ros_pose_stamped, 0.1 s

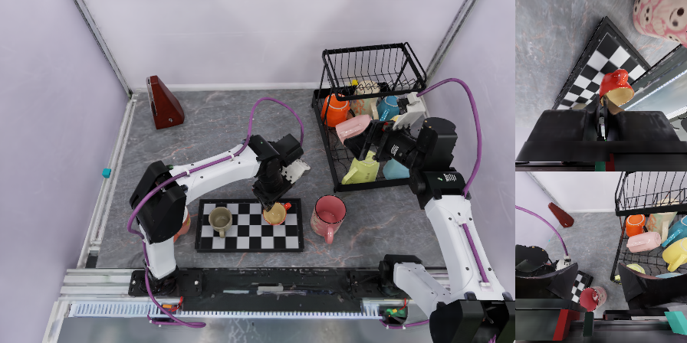R 305 -216 281, 81 50 -30, 38 -85 -37, 86. L 196 19 112, 0 -19 -98, -78 -62 12, 7. Camera -171 20 942, 50 3 -87, 1 -100 -3
right_pose: {position: {x: 0.3048, y: -0.2165, z: 0.2805}, orientation: {x: -0.805, y: -0.061, z: -0.525, w: 0.269}}
right_gripper: {position: 0.0864}
left_pose: {position: {x: 0.1959, y: 0.0187, z: 0.1121}, orientation: {x: 0.898, y: -0.429, z: 0.041, w: 0.084}}
left_gripper: {position: 0.0068}

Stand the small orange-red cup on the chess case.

right_pose: {position: {x: 0.3049, y: -0.2166, z: 0.2808}, orientation: {x: -0.805, y: -0.061, z: -0.526, w: 0.269}}
right_gripper: {position: 0.0872}
left_pose: {position: {x: 0.1969, y: 0.0155, z: 0.1096}, orientation: {x: 0.898, y: -0.430, z: 0.046, w: 0.088}}
left_gripper: {position: 0.0000}
